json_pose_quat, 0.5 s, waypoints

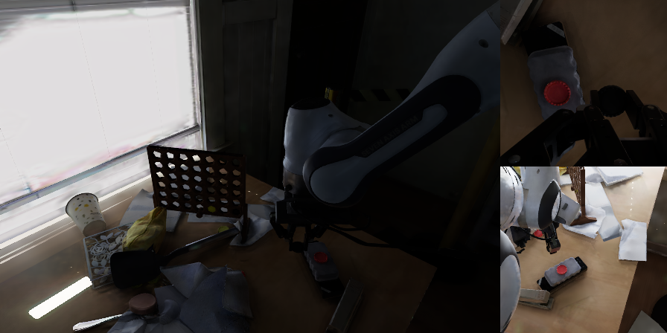R 580 115 102, -3 -1 -100, 74 68 -3, 31. Camera 285 591 653, 58 -62 -53, -72 -69 1
{"arm": {"position": [0.580, 0.115, 0.102], "rotation": [0.011, -0.402, -0.916, 0.010], "gripper": 0.031}}

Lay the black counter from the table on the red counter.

{"arm": {"position": [0.544, 0.067, 0.072], "rotation": [0.000, -0.397, -0.918, 0.003], "gripper": 0.000}}
